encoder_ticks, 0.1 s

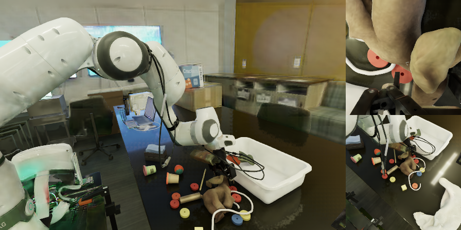R joints 10 58 -2 -90 -29 152 25, 693 72 28, 14 -23 -96, -12 96 -25, 72. Camera 261 -432 555, 36 88 -30, 92 -40 -7
2159,2707,2027,1027,1721,3773,2335,72

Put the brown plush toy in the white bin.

2158,2718,2027,1041,1720,3772,2334,72
